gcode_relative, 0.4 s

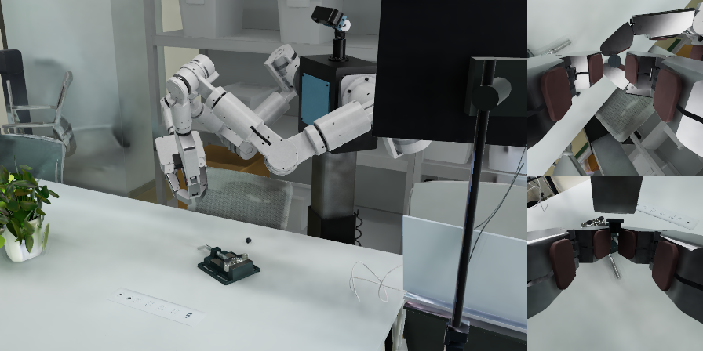R 527 40 168, 1 85 -53, 98 -10 -14, 16. L 531 44 211, -17 -50 -85, -1 -86 51, 38. Camera 903 1738 885, -32 -88 -34, -94 34 0

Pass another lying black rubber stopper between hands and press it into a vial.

T1 G91 G1 X0.0 Y0.0 Z0.0 A0.0 B0.0 C0.0 S15.3
T2 G91 G1 X-0.1 Y-0.3 Z-4.2 A0.0 B0.0 C0.0 S38.0
